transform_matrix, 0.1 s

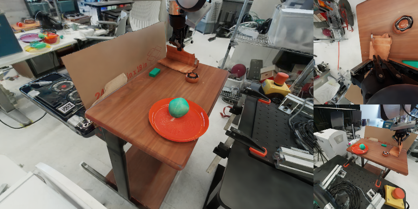R 686 -155 95, -3 -35 -94, 2 94 -35, 9. Camera 385 506 347, 40 -65 -65, -82 -56 6
matrix: -0.999 0.018 -0.033 0.686 0.029 0.936 -0.350 -0.155 0.025 -0.351 -0.936 0.095; gripper: 0.009

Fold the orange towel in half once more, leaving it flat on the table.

matrix: -1.000 0.029 -0.009 0.681 0.030 0.896 -0.443 -0.127 -0.004 -0.443 -0.897 0.072; gripper: 0.000
